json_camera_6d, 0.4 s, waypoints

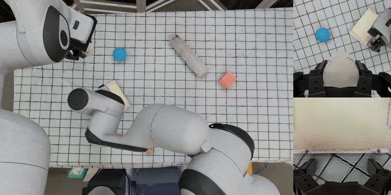R -208 45 997, 1 12 99, 53 84 -11, 82. L -203 -165 716, 11 14 98, -32 94 -10, 44. Camera 1004, 0 -10 -99
{"right": {"position": [-0.208, 0.045, 0.997], "rotation": [0.847, -0.528, 0.058, 0.531, 0.841, -0.105], "gripper": 0.082}, "left": {"position": [-0.203, -0.165, 0.716], "rotation": [0.940, 0.306, -0.149, -0.322, 0.941, -0.100], "gripper": 0.044}}

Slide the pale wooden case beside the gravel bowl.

{"right": {"position": [-0.200, 0.035, 0.992], "rotation": [0.848, -0.527, 0.056, 0.530, 0.843, -0.092], "gripper": 0.082}, "left": {"position": [-0.203, -0.165, 0.716], "rotation": [0.941, 0.304, -0.148, -0.320, 0.942, -0.100], "gripper": 0.004}}
